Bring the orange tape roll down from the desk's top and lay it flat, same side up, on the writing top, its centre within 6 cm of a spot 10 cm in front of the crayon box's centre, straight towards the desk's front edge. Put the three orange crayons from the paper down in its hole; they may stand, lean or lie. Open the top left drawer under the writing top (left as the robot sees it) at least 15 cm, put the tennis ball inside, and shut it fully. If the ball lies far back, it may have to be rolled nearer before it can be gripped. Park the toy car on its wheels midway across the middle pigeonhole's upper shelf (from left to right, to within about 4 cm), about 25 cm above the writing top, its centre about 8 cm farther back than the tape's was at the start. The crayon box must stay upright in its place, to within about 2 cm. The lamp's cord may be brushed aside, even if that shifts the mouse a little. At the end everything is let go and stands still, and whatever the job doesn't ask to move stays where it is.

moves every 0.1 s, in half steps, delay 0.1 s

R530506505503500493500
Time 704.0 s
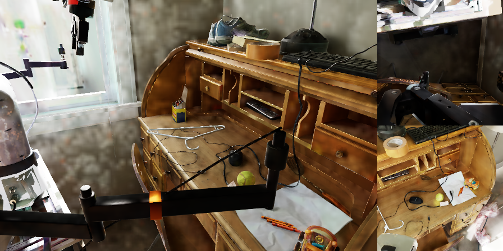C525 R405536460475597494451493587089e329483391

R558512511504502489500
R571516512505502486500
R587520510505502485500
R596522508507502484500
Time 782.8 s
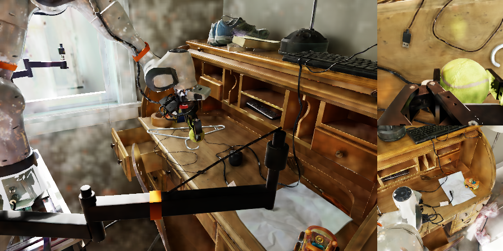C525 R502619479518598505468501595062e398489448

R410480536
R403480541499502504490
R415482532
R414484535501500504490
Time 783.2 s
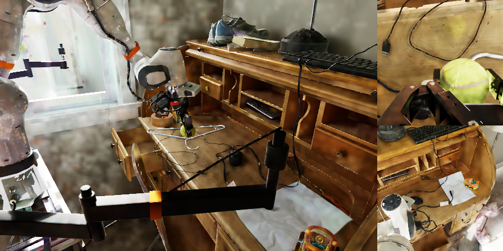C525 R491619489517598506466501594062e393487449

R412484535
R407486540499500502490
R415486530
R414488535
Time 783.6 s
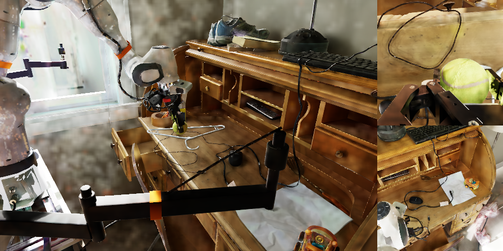C525 R484619496517598506464501593062e390486449

R412488537500502502490
R407490540
R419488529
R417490532501502504490
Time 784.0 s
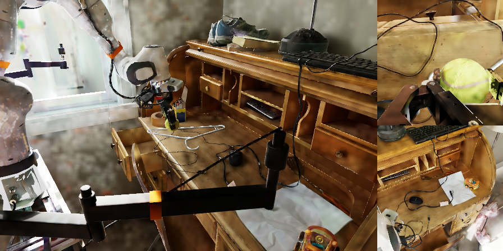C525 R474619506517598506463501593062e386485451

R416492534501500504490
R409492542
R419492531
R418494534499500502490
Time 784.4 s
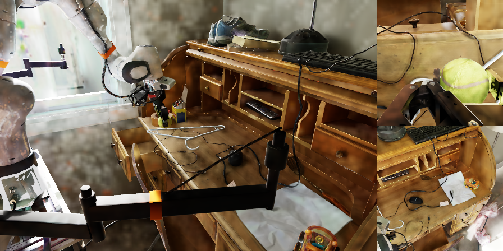C525 R467620514516599506462500592062e384485452

R416496536
R411498541499500502490
R425498530
R425500530
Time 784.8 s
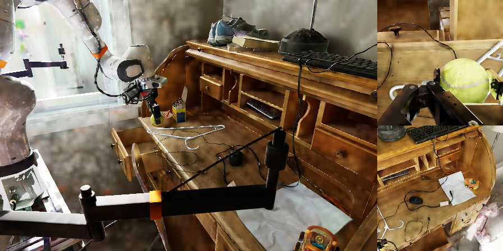C525 R456621524515599507459500591062e380485454

R427504531499502502490
R421508539497500503490
R433508530
R434510536
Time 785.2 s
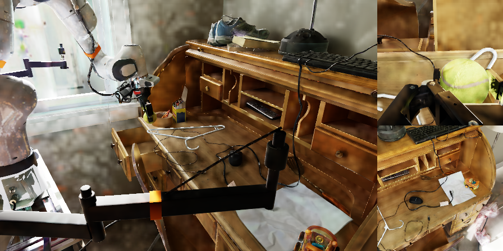C525 R446622531514599508458499591062e378485456

R438512541496502501490
R433512549
R443510538496502501490
R443520538496500501490
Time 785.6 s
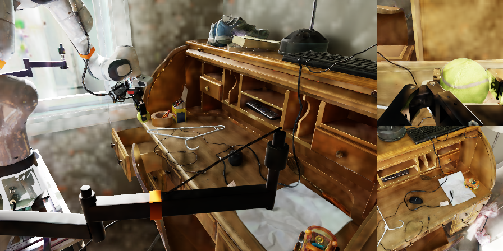C525 R437624539513599508456498590062e376487460

R445530536
R442540540494500501490
R444558540
R449570539
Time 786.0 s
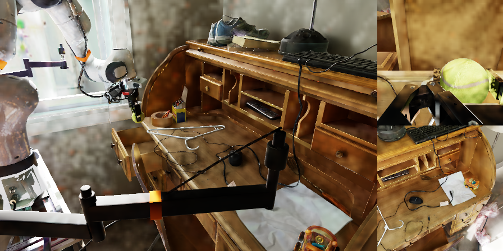C525 R429629546512599508454499589062e374491465

R460574532
R474584520498506499490
R482588512498506499490
R487592507500506498490
